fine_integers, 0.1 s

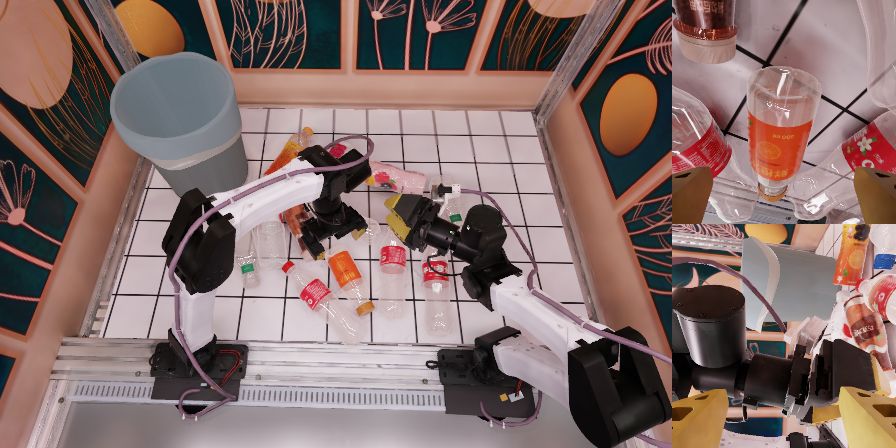R 259 -91 212, 51 85 -9, 5 -13 -99, 62. L 236 14 105, -17 -14 -98, 55 -84 3, 79. Camera -154 1 903, 48 2 -87, 3 -100 -1
25933,-9129,21228,-16460,3605,-4880,6160,23566,1388,10504,29109,8637,-3062,7881

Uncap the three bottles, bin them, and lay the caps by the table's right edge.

25932,-9128,21227,-16450,3592,-4891,6052,23516,83,6484,29419,7426,-3007,7837
